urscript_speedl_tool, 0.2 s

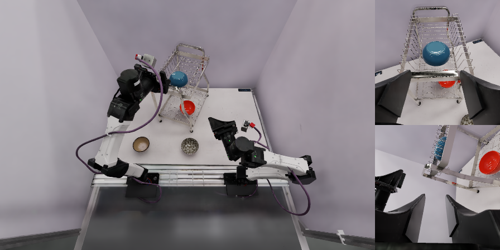R 109 583 375, -23 -4 97, 34 93 12, 35. L -134 471 540, 40 10 91, 92 -1 -40, 85. Camera 982, -1 86 52, 100 2 0

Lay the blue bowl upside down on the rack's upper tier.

speedl(in_tool([0.000, 0.000, 0.000, 0.00, 0.00, 0.00]), a=5) # right
rq_move(148) # right
speedl(in_tool([0.005, 0.000, 0.001, 0.00, 0.00, 0.00]), a=5) # left
rq_move(0) # left
